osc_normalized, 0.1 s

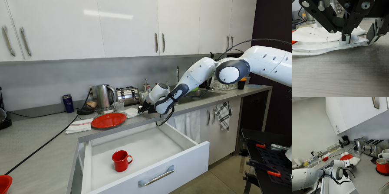R 905 -71 22, 70 -14 -69, -36 -91 -18, 35. Camera 371 700 380, 51 -83 -24, -86 -50 -8

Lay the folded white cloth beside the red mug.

[-0.032, -0.020, 0.011, 0.000, 0.000, 0.000, 0.99]
